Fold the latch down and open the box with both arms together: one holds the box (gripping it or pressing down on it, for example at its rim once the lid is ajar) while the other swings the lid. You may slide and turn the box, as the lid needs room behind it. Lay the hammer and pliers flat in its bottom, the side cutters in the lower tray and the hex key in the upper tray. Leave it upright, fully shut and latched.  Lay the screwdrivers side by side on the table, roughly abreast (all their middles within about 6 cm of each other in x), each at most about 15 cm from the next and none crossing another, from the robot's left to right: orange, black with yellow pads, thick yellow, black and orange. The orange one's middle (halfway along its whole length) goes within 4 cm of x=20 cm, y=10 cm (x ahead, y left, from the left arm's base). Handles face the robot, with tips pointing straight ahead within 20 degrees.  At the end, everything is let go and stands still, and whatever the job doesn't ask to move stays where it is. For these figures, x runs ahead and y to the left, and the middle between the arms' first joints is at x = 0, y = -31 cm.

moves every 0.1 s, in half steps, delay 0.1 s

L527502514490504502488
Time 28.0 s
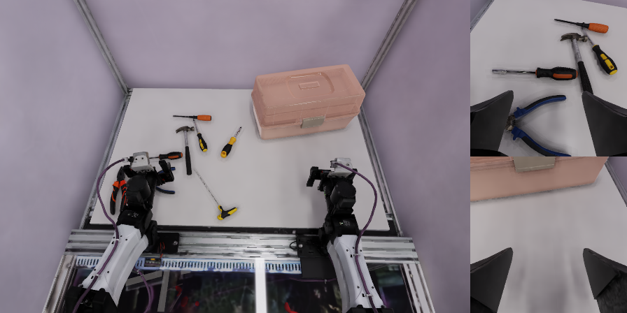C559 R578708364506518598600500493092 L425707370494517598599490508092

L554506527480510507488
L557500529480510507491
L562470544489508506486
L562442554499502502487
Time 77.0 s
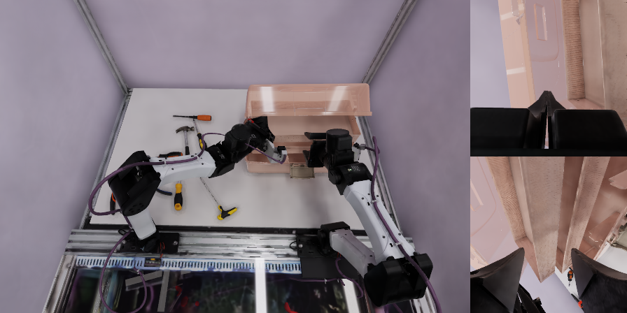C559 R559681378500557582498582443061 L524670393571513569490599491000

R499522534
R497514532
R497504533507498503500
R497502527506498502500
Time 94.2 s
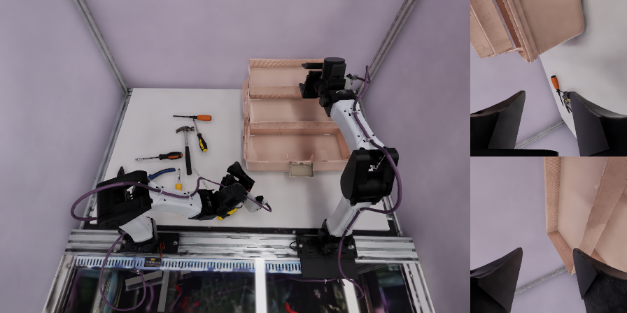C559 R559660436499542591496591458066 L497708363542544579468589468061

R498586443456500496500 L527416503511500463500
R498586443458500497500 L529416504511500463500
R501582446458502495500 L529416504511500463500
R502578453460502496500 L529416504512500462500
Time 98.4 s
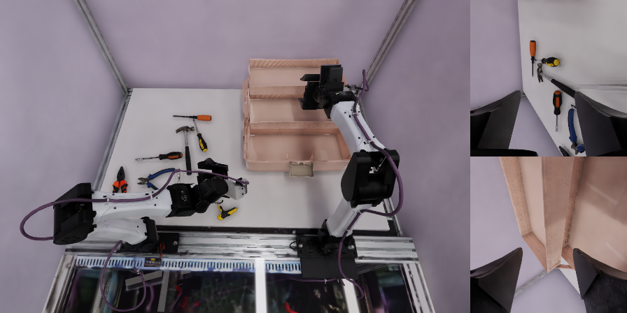C559 R559670429501558582497582442066 L475700359528549583507585447073

L389538485477464492505
L404540485478470495500
L400540484478468491500
L402542480476468490500
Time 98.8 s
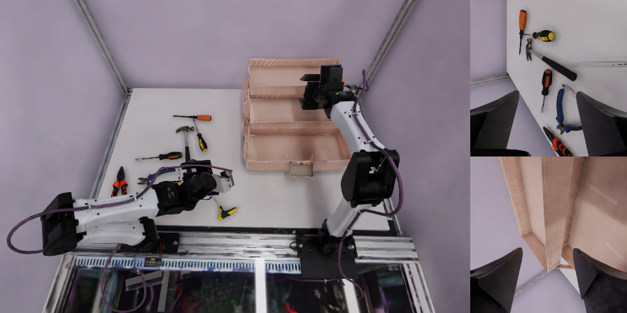C559 R559670429501558582497582442066 L463701358519554582522579443077

L415542481479472493500
L411540480479470489500
L410540477478470486500
L422540480481476490500
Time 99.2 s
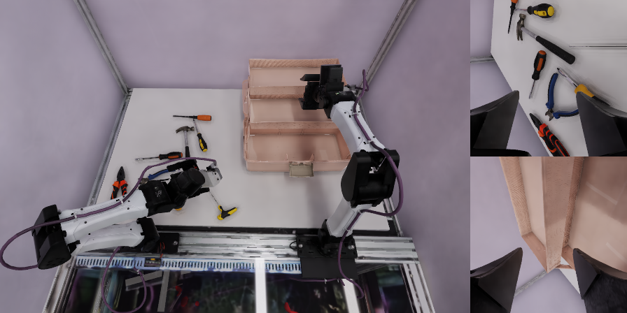C559 R559670429501558582497582442066 L452703357512559580537572442077

L416538477480472485500
L417542476479472482500
L433542478481478488500
L425544477480476485500
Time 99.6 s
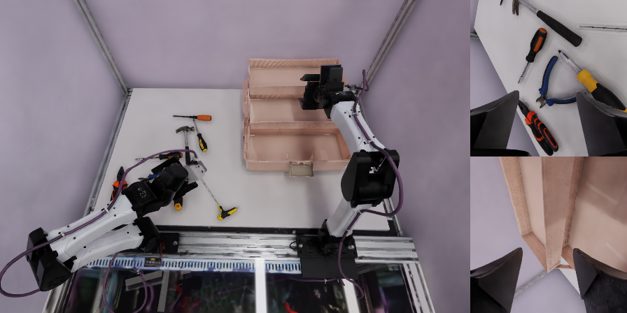C559 R559670429501558582497582442066 L440704356506562578555564446077

L428542474482478481500
L417544476480472474500
L409546474481468472500
L421544475484476471500
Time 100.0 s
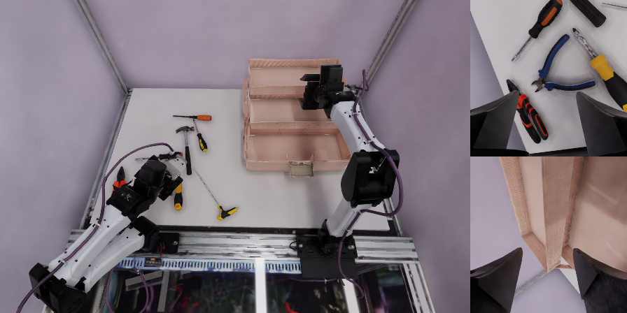C559 R559670429501558582497582442066 L427705355499564577573553457077

L430546475485480470500
L438544478490484467500
L444540483495486465500
L449538487500488463500
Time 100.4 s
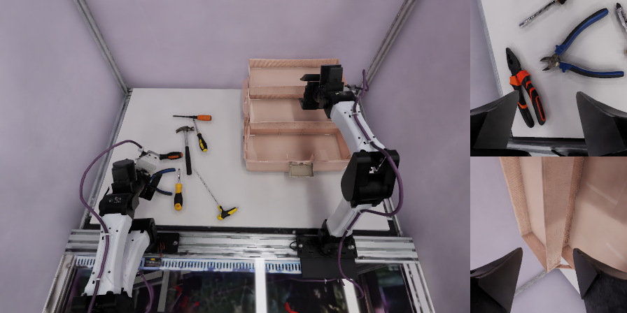C559 R559670429501558582497582442066 L411708352489567573589539477077

L451536492505490463500
L452532499509490463500
L454526506515492465500
L475516513515500476500
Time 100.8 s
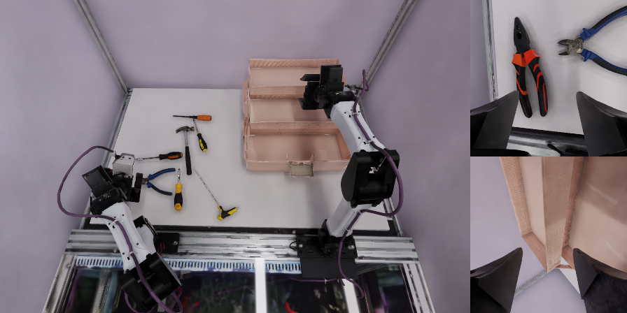C559 R559670429501558582497582442066 L399712348487570570598522496077

L476508516517502481500
L478502517519500486500
L470500514519496486500
L469500511515494489500
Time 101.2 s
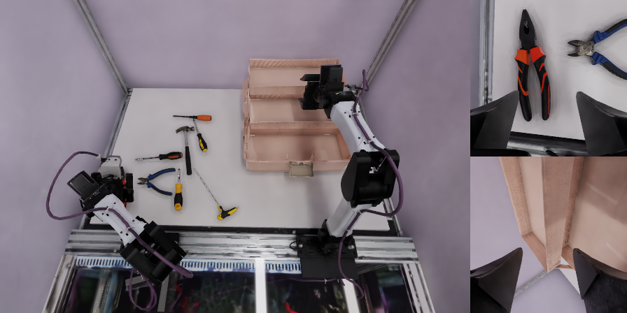C559 R559670429501558582497582442066 L392715348490569572599509506077

L477498512515498491500
L481492514513500495500
L482488512513500495500
L482488512512500497500
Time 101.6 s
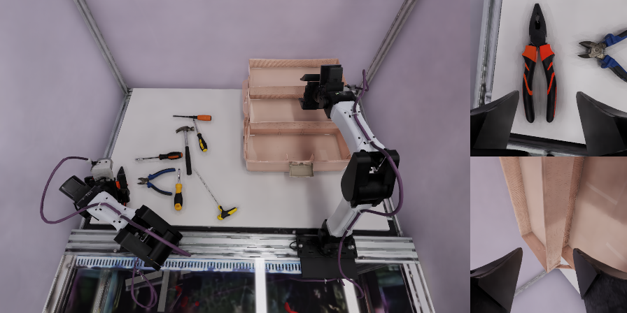C559 R559670429501558582497582442066 L389717347491569572599502511077

L479486513514498497500
L479486513514498497500
L484484513512500498500
L490484513511502500500
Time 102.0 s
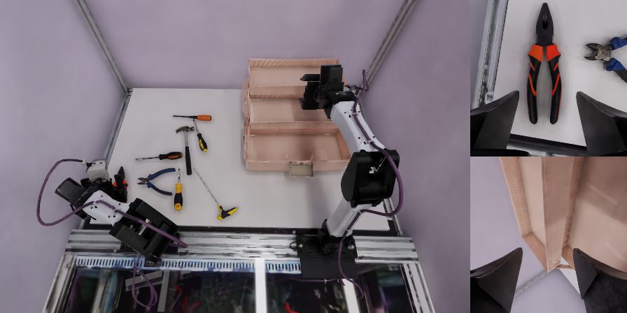C559 R559670429501558582497582442066 L387718347490568573599499514077

L496482514510504502500
L499484513510504502500
L500486511510504502500
L500486511510504502500
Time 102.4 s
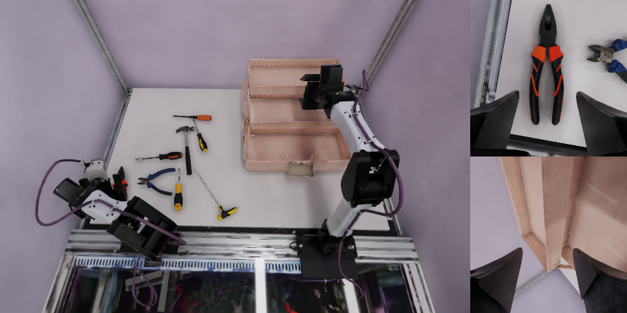C559 R559670429501558582497582442066 L386717348490567573599499515077

L498486510508504501500
L499490506506504501500
L498494504
hold
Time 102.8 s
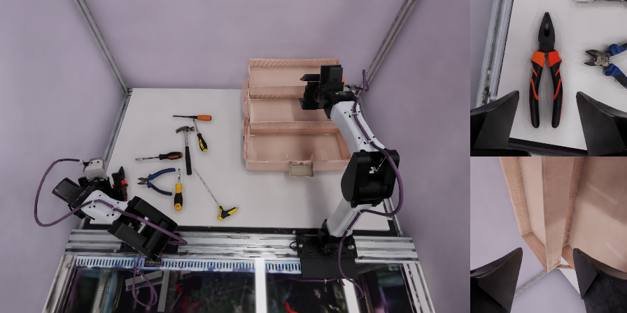C559 R559670429501558582497582442066 L386716349491564576599498513077

hold
hold
hold
L494522519
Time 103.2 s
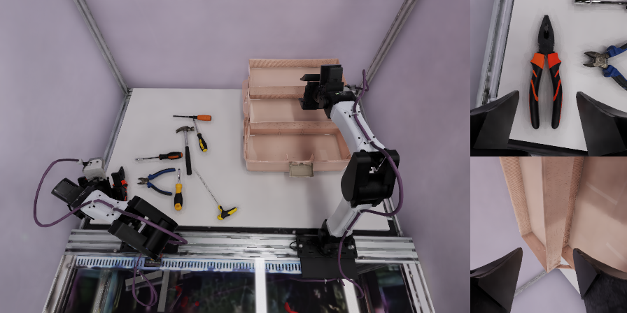C559 R559670429501558582497582442066 L386715349491564577599498513077

L490542539
L487560555
L489578556
L487578536496492500500
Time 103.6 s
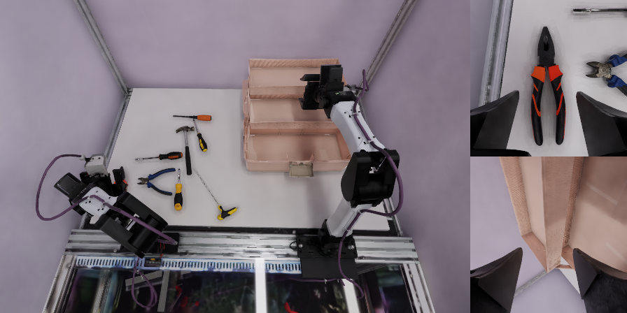C559 R559670429501558582497582442066 L385719355495563578600498508077

L482564523498488506500
L482552512499488508500
L489552506499490506500
L496542498498492504500
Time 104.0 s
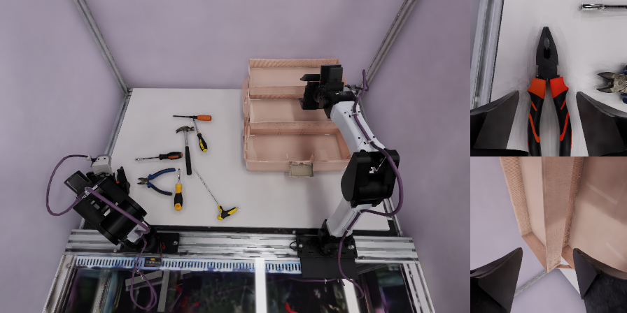C559 R559670429501558582497582442066 L383728360495564577600497509077

L498530495497492503500
L501516492497492503500
L504516491496492500500
L510520487494492499500
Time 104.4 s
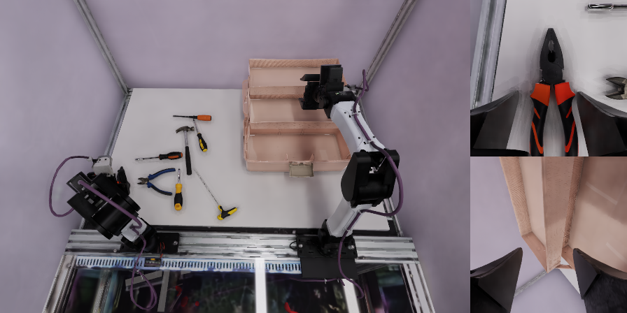C559 R559670429501558582497582442066 L382730361493562578600499510077

L511520485493494497500
L511520485493494497460
L507512490494496498460
L507512490495496496460
